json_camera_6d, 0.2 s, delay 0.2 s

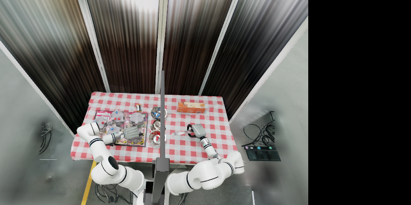R 257 223 1396, -75 26 61, -18 -96 19, 24, tips -22 99 110, -39 120 136, -35 88 77, -47 85 61, -66 89 51. L -150 241 1378, 4 37 93, 98 -19 3, 97, tips 9 74 136, 22 157 141, 29 86 94, 42 85 73, 60 88 60. Camera 1352, 2 -56 -83
{"right": {"position": [0.257, 0.223, 1.396], "rotation": [-0.635, -0.030, -0.772, -0.185, -0.964, 0.189], "gripper": 0.024, "thumb": [-0.022, 0.099, 0.110], "index": [-0.039, 0.120, 0.136], "middle": [-0.035, 0.088, 0.077], "ring": [-0.047, 0.085, 0.061], "little": [-0.066, 0.089, 0.051]}, "left": {"position": [-0.150, 0.241, 1.378], "rotation": [-0.186, -0.910, 0.371, 0.982, -0.188, 0.031], "gripper": 0.097, "thumb": [0.009, 0.074, 0.136], "index": [0.022, 0.157, 0.141], "middle": [0.029, 0.086, 0.094], "ring": [0.042, 0.085, 0.073], "little": [0.060, 0.088, 0.060]}}

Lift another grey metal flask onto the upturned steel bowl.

{"right": {"position": [0.258, 0.222, 1.396], "rotation": [-0.635, -0.028, -0.772, -0.186, -0.964, 0.188], "gripper": 0.000, "thumb": [-0.022, 0.099, 0.111], "index": [-0.039, 0.119, 0.135], "middle": [-0.035, 0.088, 0.077], "ring": [-0.047, 0.085, 0.061], "little": [-0.066, 0.089, 0.051]}, "left": {"position": [-0.152, 0.245, 1.384], "rotation": [-0.167, -0.910, 0.380, 0.984, -0.131, 0.120], "gripper": 0.099, "thumb": [0.009, 0.074, 0.136], "index": [0.022, 0.156, 0.141], "middle": [0.029, 0.086, 0.094], "ring": [0.042, 0.085, 0.073], "little": [0.060, 0.088, 0.060]}}
